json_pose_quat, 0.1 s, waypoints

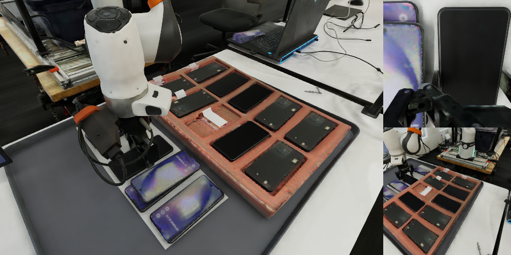R 524 -295 13, 1 0 -100, -99 11 -1, 75. Camera 858 -480 466, -47 54 -69, 74 67 2
{"arm": {"position": [0.524, -0.295, 0.013], "rotation": [0.004, -0.668, 0.744, -0.001], "gripper": 0.075}}

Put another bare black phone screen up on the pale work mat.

{"arm": {"rotation": [0.001, -0.667, 0.745, -0.002], "gripper": 0.088}}
